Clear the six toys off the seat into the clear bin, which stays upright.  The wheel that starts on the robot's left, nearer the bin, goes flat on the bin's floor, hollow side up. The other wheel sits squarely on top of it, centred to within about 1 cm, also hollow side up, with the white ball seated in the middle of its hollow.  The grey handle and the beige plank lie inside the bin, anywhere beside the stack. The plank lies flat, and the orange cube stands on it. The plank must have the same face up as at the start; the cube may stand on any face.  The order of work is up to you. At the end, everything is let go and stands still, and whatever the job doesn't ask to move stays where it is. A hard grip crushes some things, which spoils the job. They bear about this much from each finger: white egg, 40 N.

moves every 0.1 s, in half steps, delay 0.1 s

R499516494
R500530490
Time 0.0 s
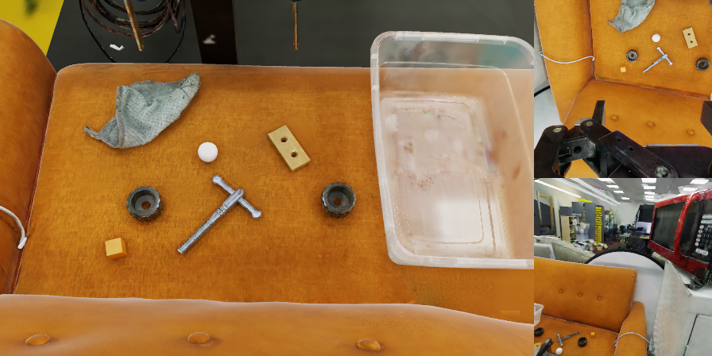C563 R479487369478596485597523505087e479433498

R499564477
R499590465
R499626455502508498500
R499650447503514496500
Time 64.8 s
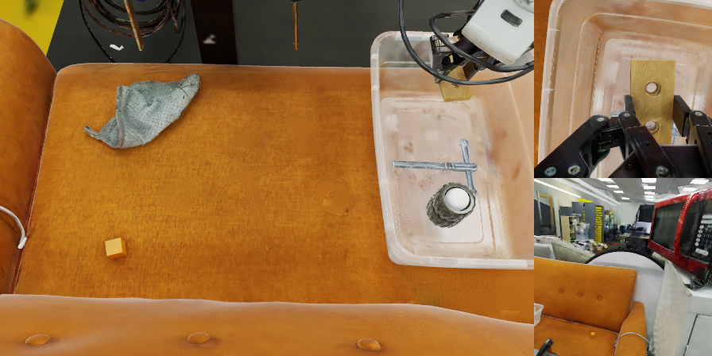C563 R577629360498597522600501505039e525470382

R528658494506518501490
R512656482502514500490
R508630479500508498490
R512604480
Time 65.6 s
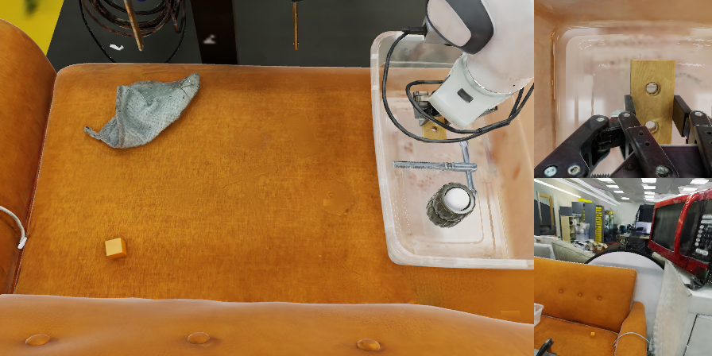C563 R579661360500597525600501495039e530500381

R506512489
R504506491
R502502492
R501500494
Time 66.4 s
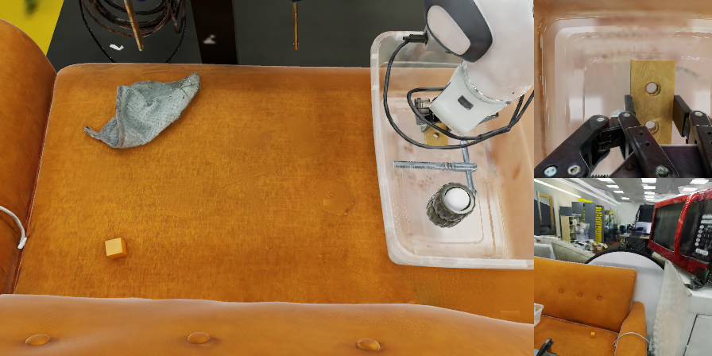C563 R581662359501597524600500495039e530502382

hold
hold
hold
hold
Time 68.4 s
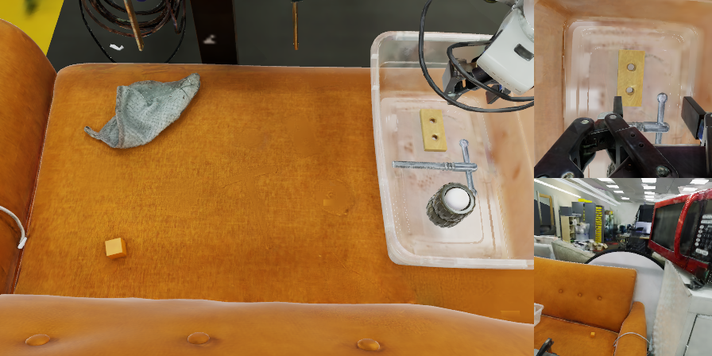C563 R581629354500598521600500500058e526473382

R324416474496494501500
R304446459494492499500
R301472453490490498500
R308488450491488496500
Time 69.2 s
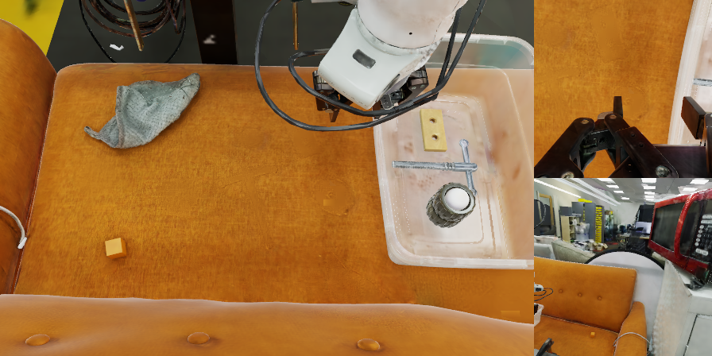C563 R526624336498599515600500508058e502460373

R336526442487486495500
R339534440487486495500
R341542441487486495500
R342548435489486494500
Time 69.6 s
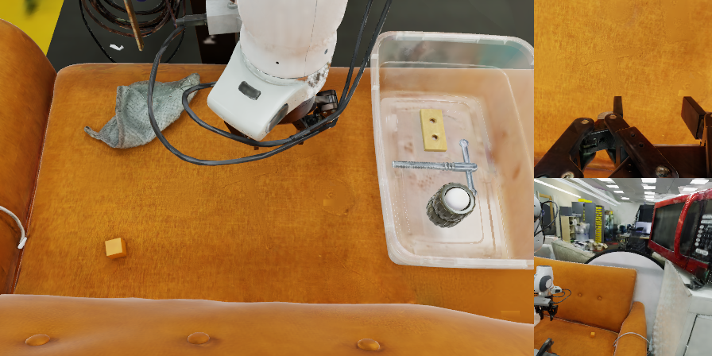C563 R499628327498599511599501514058e487463368

R345552429489486494500
R344554423487488493500
R345560421487488495500
R345564421487488495500
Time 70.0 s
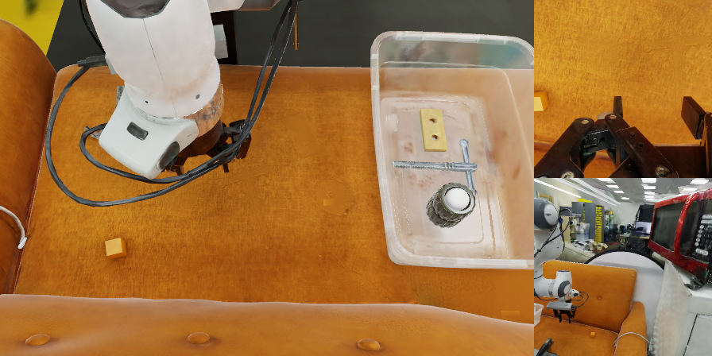C563 R469635317499600506598500520058e469472365

R351570420489490496500
R355574421489490496500
R380576430491492494500
R403578437493492494500
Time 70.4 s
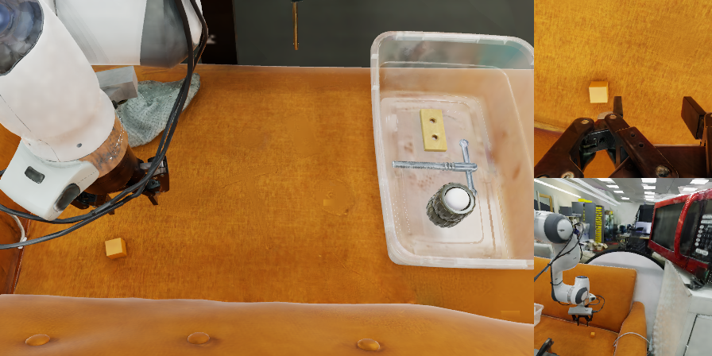C563 R445645308499600503597500523058e455483365

R441570449495494495500
R470562459495496497500
R496542469495498497500
R507524477
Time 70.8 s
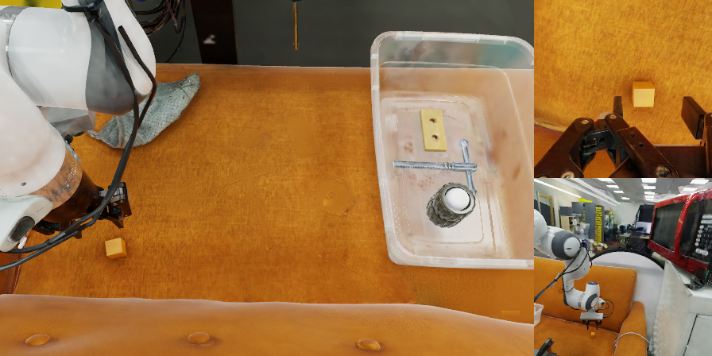C563 R438652305500600501597500524058e450492366

R510510482
R509502486
R506498489
R508498491
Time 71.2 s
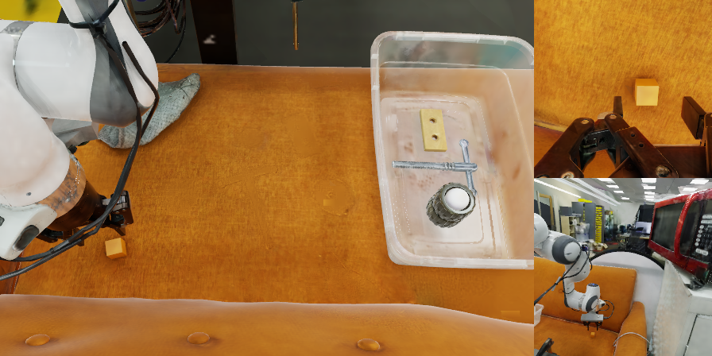C563 R439654303500600500597500525058e450495366

R507498495
R504500499
hold
hold
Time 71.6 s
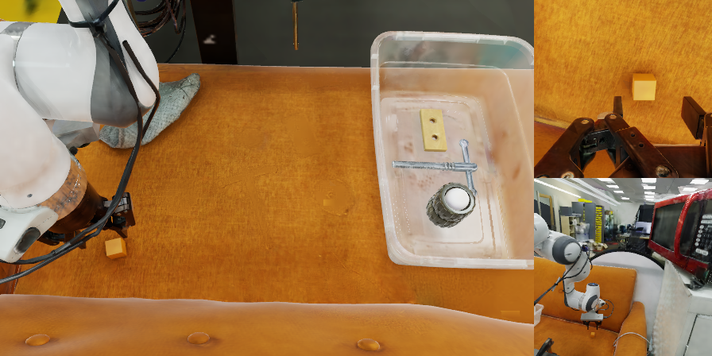C563 R439654303501600500597499525058e449495366

hold
R500512500
R500524498
R500546498
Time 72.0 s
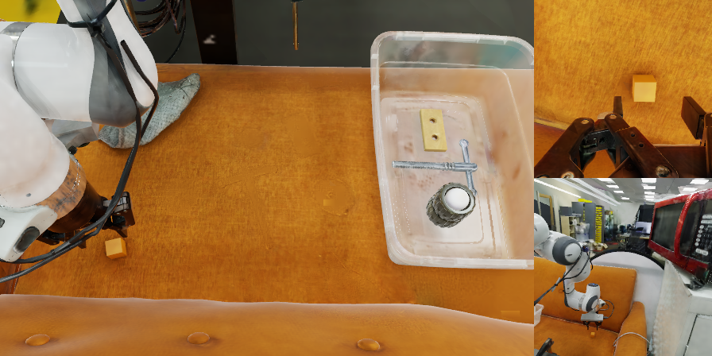C563 R439655303501600500597499525058e449498366

R500564498502500500500
R500568498
R499564494
R500550492
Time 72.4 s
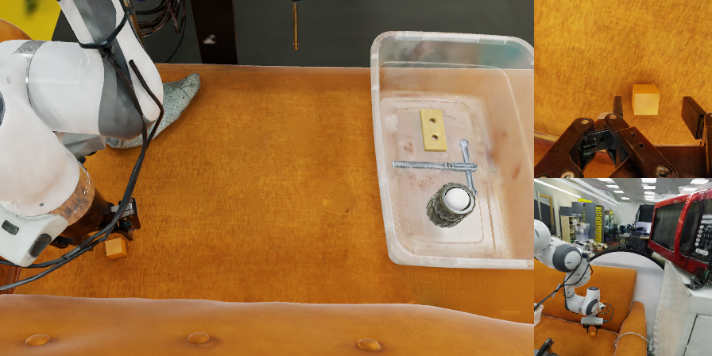C563 R440664304502600501597498525058e449505367

R498538489
R498526489
R500518490
R502512492
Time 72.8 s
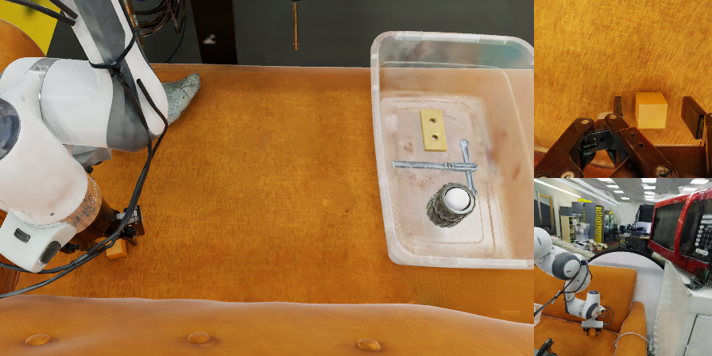C563 R439668303501600501597498525058e449510368

R501508494
R501504496
hold
R502500498500500502460
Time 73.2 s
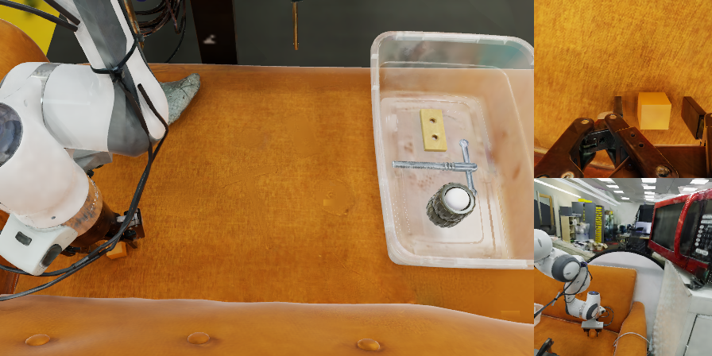C563 R439669303501600501597499525058e449511368

R502500498500500502460
R502500498500500502460
R502500498500500502460
R502500498500500502464
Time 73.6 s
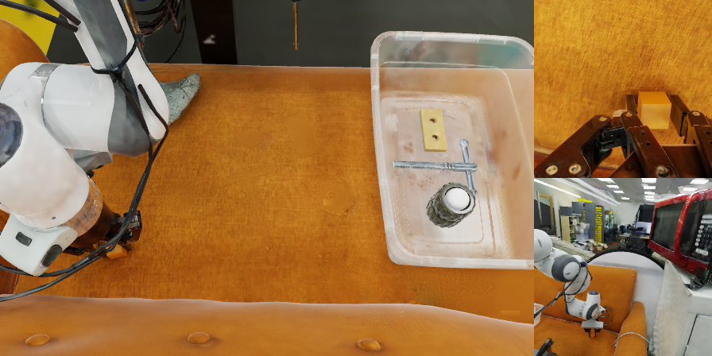C563 R440668303501600501597499525026e450511368

R500500500500500502474
R498500502500502502475
R496500501500502502475
R496500501500502500475
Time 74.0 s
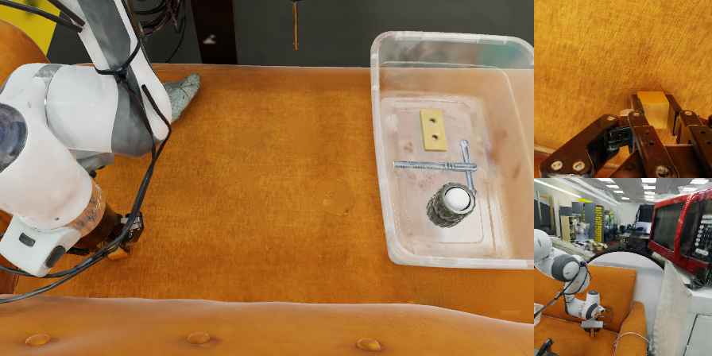C563 R440669303501600501597499525026e450511368

R496500501
hold
hold
hold
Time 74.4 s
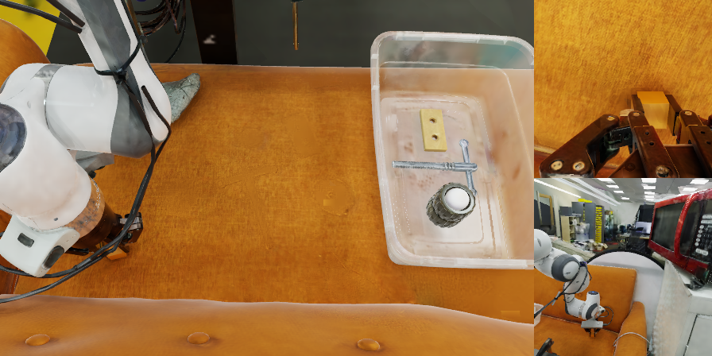C563 R440668303501600501597499525026e450510368

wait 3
R500484500
R500466500
R500430500
R502396500
R516380510
R530374521502504498490
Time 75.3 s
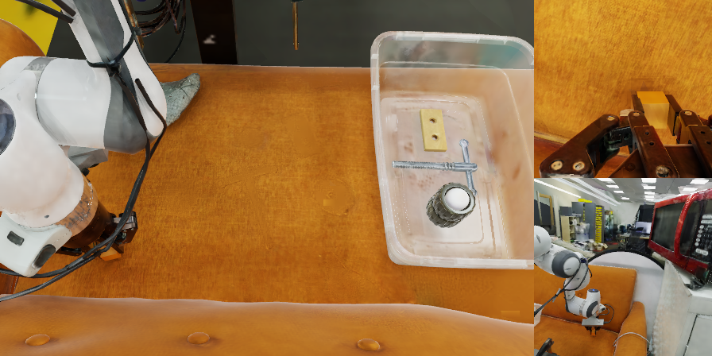C563 R439661300500600499597500525026e450504367

R572380546504506499490
R613388564504506499490
R651398580504506499490
R671402591506508501490
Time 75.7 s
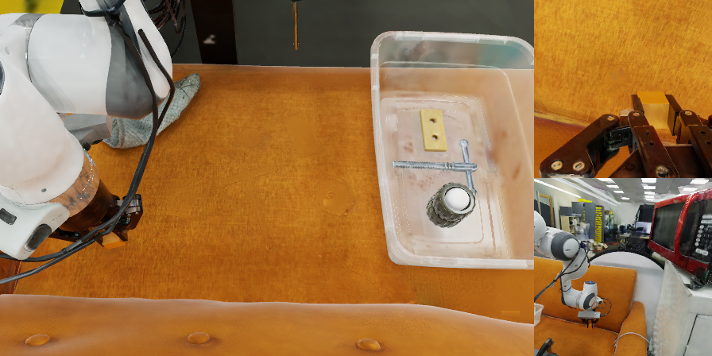C563 R450648304501600499597499523026e456489365

R674406595505508503490
R672406597505510503490
R666410596504510503490
R663412593504512503490
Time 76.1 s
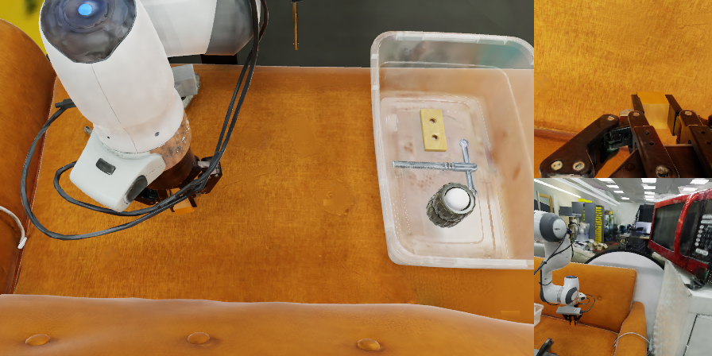C563 R478639315501600501598498519026e472476364

R661416590504512503490
R661420589501512504490
R662424587501512504490
R662426585501510504490
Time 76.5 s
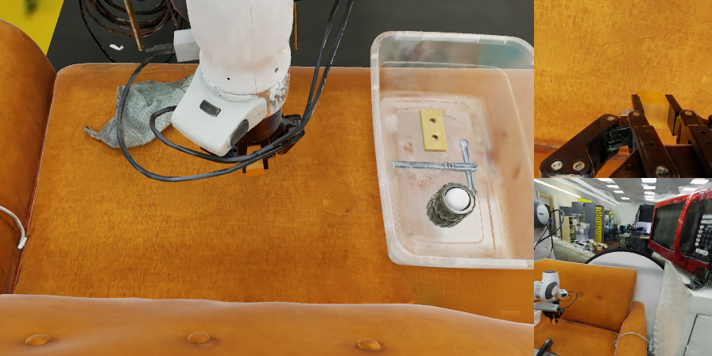C563 R504631326501600502599499513026e490466368

R662430585502510502490
R661434582502512502490
R661440582502512502490
R663444583502512502490
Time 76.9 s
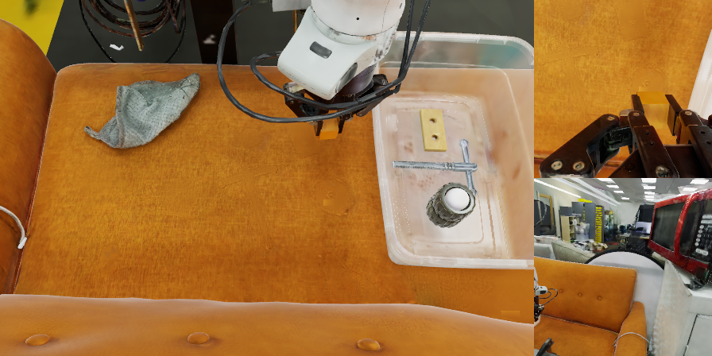C563 R530625337501600502600499508026e508459376

R665452583504512503490
R665458583505512503490
R665474579505510503490
R667488573504510503490
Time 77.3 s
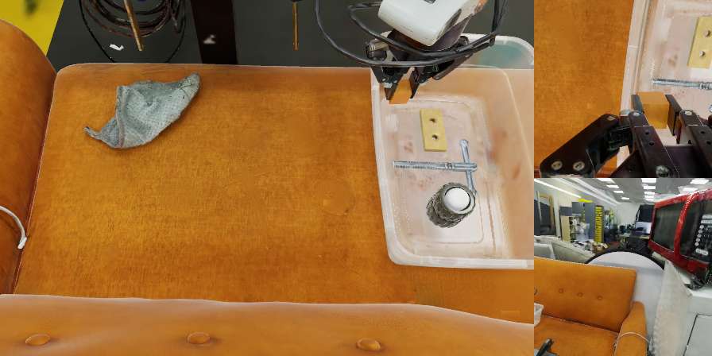C563 R560620351501600503600499502026e524457388

R648520563503510505490
R630550553503508505490
R585600532503508505490
R548640514504506503490
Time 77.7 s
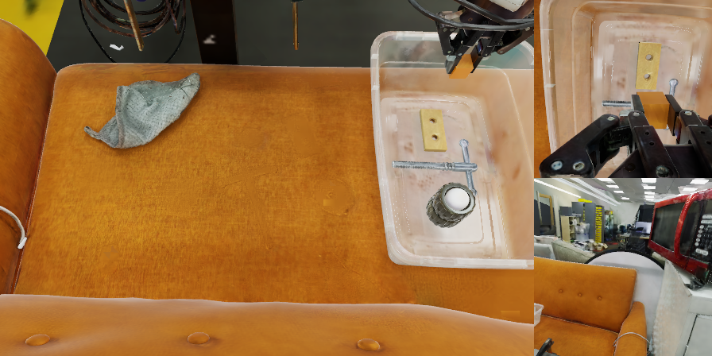C563 R578625360500600503600500499026e535465394

R519662498502506502490
R508670489502506502490
R512648490
R520622492
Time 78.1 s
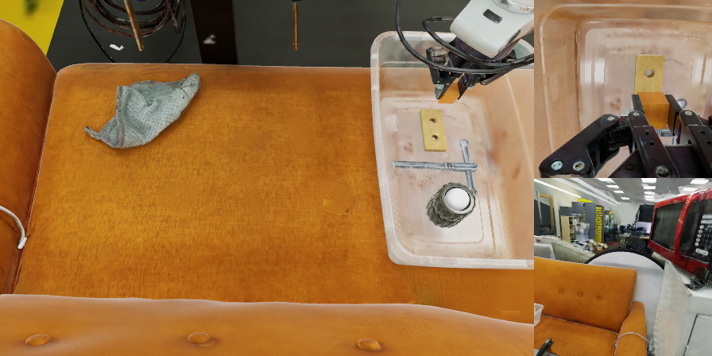C563 R577645361497600504600503497026e539480393

R524586493
R524560493
R524538495
R521526496
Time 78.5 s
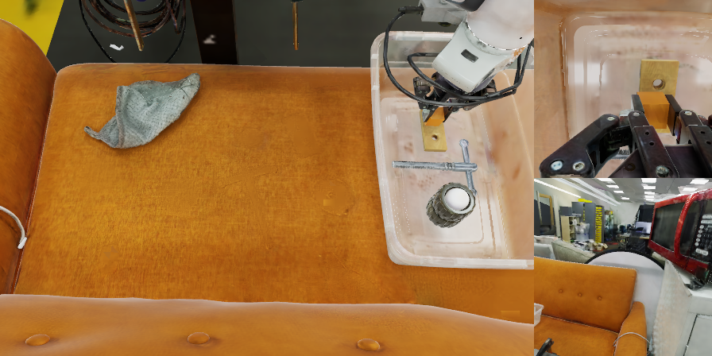C563 R578657360498600504600502497026e540492392

R516516499
R514510503
R511506504
R511502504
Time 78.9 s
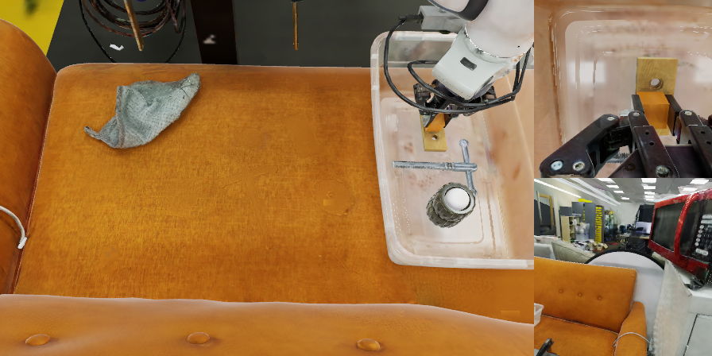C563 R579658359498600504600502497026e540495392

R511502504
R509502506
R507502507
R505502507
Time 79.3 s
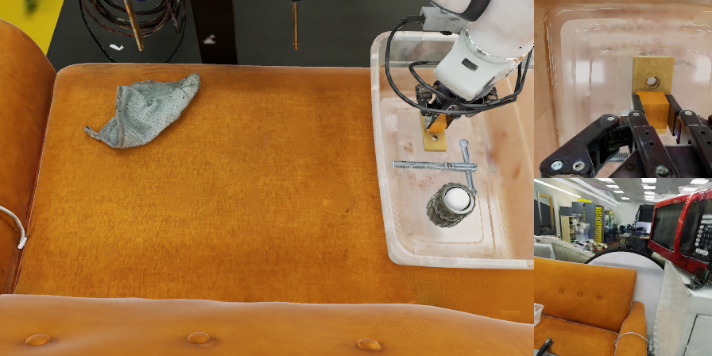C563 R580659359499600504600501496026e540495392

R501500506
hold
hold
hold
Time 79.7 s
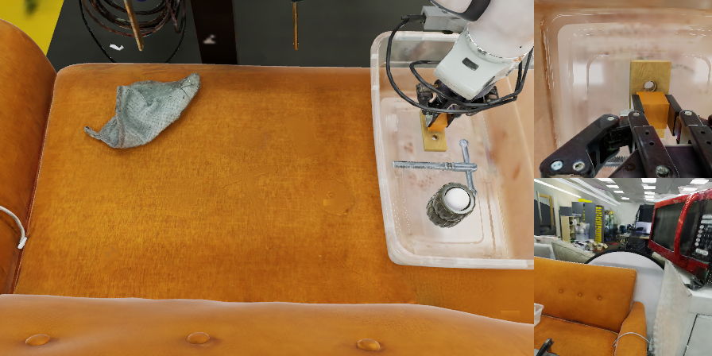C563 R580659360499600504600501496026e540495392

hold
R500498500500500500519
R500498498500500500519
R500498498500500500519
R500498500500500500511
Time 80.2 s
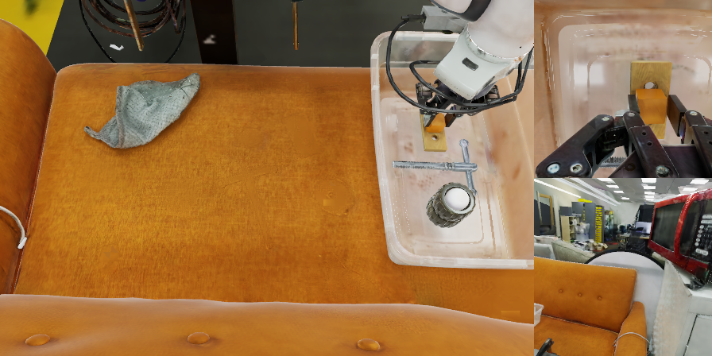C563 R580659360499600504600501496042e540495392

R498482500
R498468500
R498434500
R496402501
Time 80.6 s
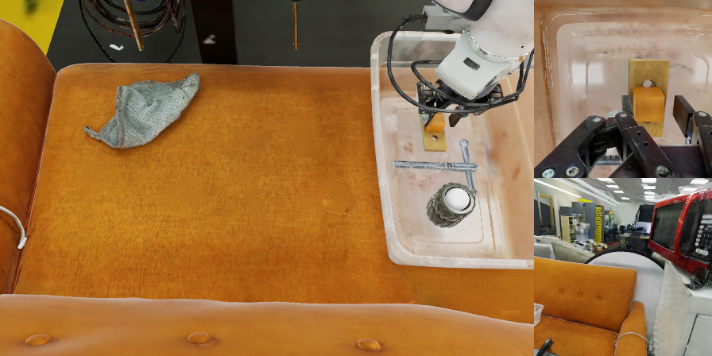C563 R581657359499600504600501496044e540492392

R491364506502500500540
R486338509502500502540
R481336514502500502540
R474346517502500502532
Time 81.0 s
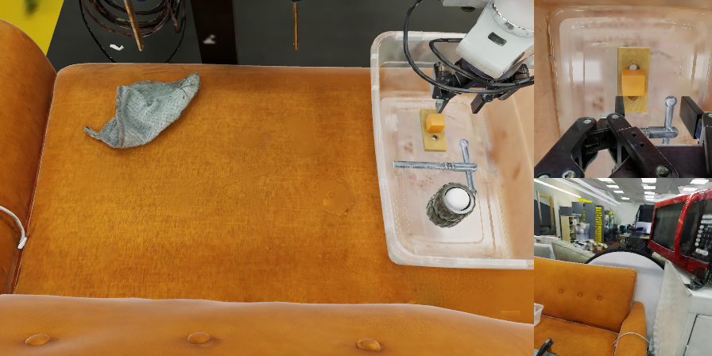C563 R584640357501600503600500496064e539480393

R472378519501500504522
R470408518501500504514
R470444514501500504505
R475468511
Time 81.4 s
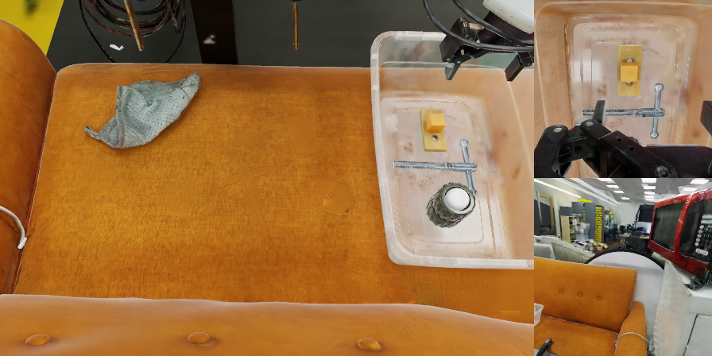C563 R583625359500600504600500496087e537466395

R478482510
R482488507
R485488505
R487486501
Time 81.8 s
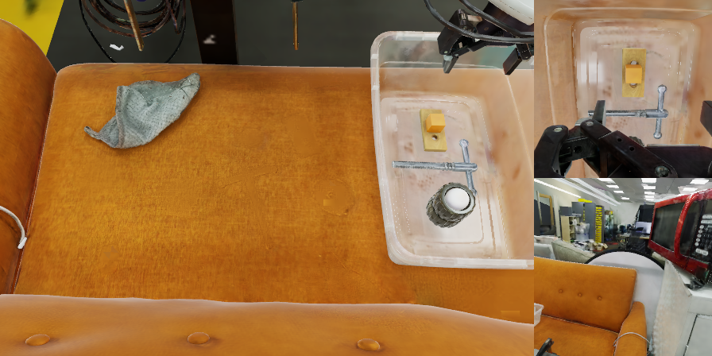C563 R581625359499600505600501496087e536464395

R490486500
R494488501
R498492502
hold
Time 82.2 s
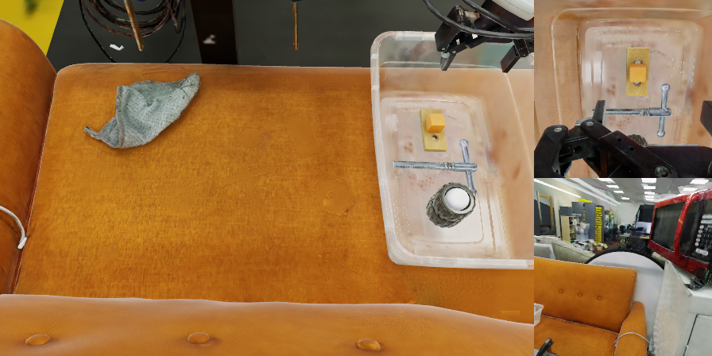C563 R580623359499600504600502496087e536463396

hold
hold
R500504498
R501504496
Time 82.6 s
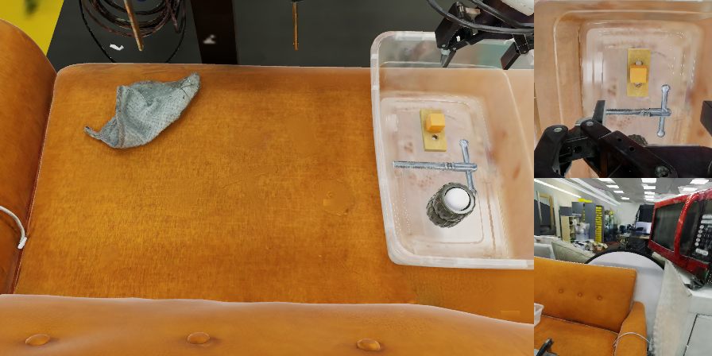C563 R580623360498600504600502496087e536462396

R503504496
R502504498
R502504498
R502504498
R502504498
R502504498
R502504498
R502504498
R502504500
R502504500
R502504500
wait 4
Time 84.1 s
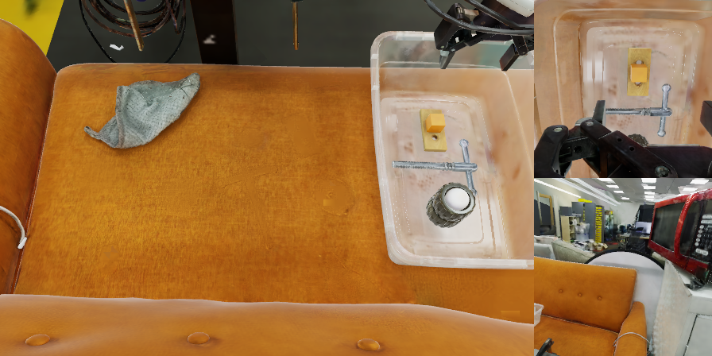C563 R580624360498600504600502496087e536462396

done
